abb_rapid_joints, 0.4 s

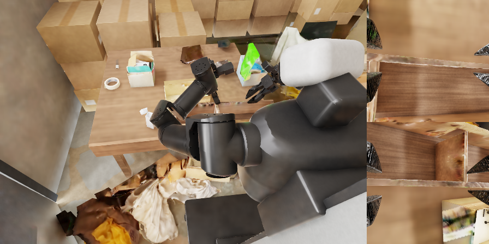R joints -43 -35 40 -89 1 31 78, 501 -109 910, 0 61 -79, 100 -1 -1, 30. L joints -48 28 -48 -98 -23 54 -86, 497 69 923, 3 -41 -91, -100 -4 -2, 30. Camera -224 331 1687, 61 -6 -79, -10 -99 0
T_ROB_R: MoveAbsJ [-43.1,-35.3,40.0,-89.0,1.3,30.8,77.9], vmax, fine, tool0;
T_ROB_R: g_MoveTo 29.8;
T_ROB_L: MoveAbsJ [-48.1,28.3,-48.2,-98.1,-22.7,53.9,-86.0], vmax, fine, tool0;
T_ROB_L: g_MoveTo 29.9;

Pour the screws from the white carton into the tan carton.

T_ROB_R: MoveAbsJ [-55.8,-30.3,43.4,-89.8,4.4,44.6,83.9], vmax, fine, tool0;
T_ROB_R: g_MoveTo 30.3;
T_ROB_L: MoveAbsJ [-21.0,43.7,-15.8,-123.4,-11.9,56.5,-78.0], vmax, fine, tool0;
T_ROB_L: g_MoveTo 31.0;
